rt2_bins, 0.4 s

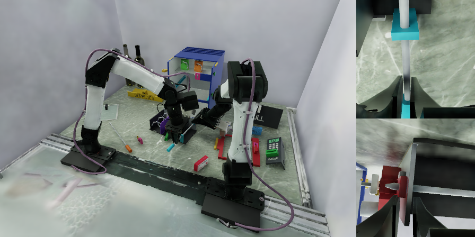R 320 -70 56, 7 56 -83, -100 2 -7, 9. L 160 -28 51, 21 -10 -97, -21 -98 6, 6. Camera -447 -266 627, 77 29 -58, 35 -94 0

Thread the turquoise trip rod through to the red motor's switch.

0 128 128 128 128 128 128 233 131 127 128 128 128 128 255
